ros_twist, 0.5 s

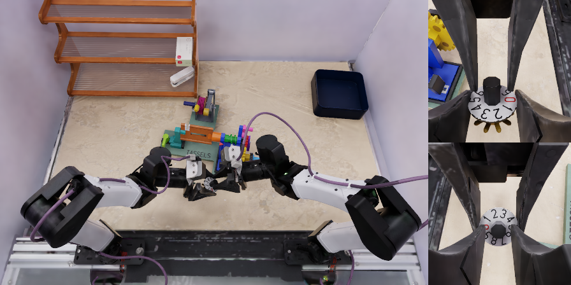R 182 -4 119, -5 95 -30, 100 5 0, 29. L 182 6 92, 4 -97 -25, -100 -4 0, 49. Camera -154 12 966, 48 -1 -88, 0 -100 1

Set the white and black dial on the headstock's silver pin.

right_twist: {linear: {x: 0.000, y: 0.000, z: -0.009}, angular: {x: 0.00, y: 0.00, z: 0.00}}
right_gripper: {position: 0.028}
left_twist: {linear: {x: 0.000, y: 0.000, z: 0.000}, angular: {x: 0.00, y: 0.00, z: 0.00}}
left_gripper: {position: 0.006}
